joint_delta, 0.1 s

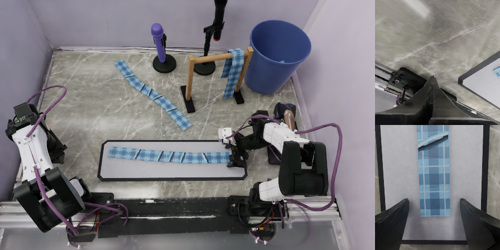R joints 1 81 36 -48 -46 -91, 186 -209 31, -4 72 -70, 100 4 -2, 76. L joints 34 61 44 -64 -2 -10, 125 389 92, 11 11 -99, 69 -72 0, 0. Camera -217 -6 980, 49 -4 -87, 1 -100 6

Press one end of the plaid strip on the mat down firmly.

R497483506487503516501 L482500497501495477500
